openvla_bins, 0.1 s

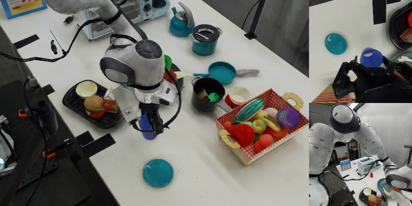R -16 75 1118, -1 63 78, -41 -71 57, 88. Camera 982, 0 -63 -78

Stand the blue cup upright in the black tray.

128 128 128 128 128 128 255
